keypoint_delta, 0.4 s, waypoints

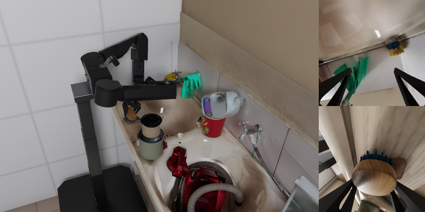R -200 1122 1534, -21 92 -34, 84 34 43, 64. L -15 1062 1797, 87 34 35, -26 -29 92, 99. Camera 1393, 0 56 83, 100 0 0

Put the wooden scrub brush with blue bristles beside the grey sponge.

R500500500474489486527511514 L499502500
